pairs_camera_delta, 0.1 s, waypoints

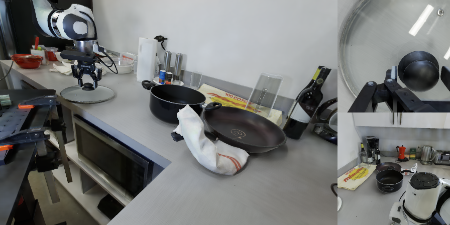R -403 -131 832, -13 89 44, -99 -12 -5, 66. Camera 342, 13 -89 -43

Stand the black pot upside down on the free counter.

position x=+5 y=-36 z=-17 rotation rx=+0.0 ry=-0.3 rz=+0.3 grip=+22
